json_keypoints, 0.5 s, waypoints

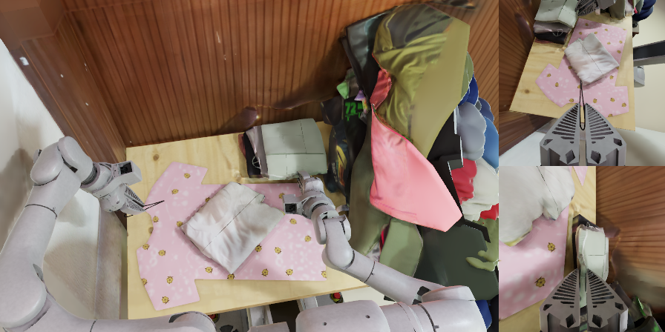R 582 -121 84, 82 0 -57, 57 -1 82, 13. L 482 379 210, 4 -30 -95, -99 -14 0, 10. Camera -90 151 1303, 52 -8 -85, -16 -99 -1
{"right": {"points": [483.0, -120.5, 152.1, 572.3, -120.4, 70.2, 591.1, -120.7, 97.4]}, "left": {"points": [477.0, 415.4, 324.7, 467.6, 376.9, 210.4, 497.0, 381.2, 210.4]}}

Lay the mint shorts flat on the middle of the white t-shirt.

{"right": {"points": [478.6, -120.5, 148.6, 574.9, -120.3, 76.3, 585.5, -120.4, 93.2]}, "left": {"points": [476.7, 415.2, 325.0, 470.6, 377.3, 210.6, 494.7, 380.9, 210.8]}}
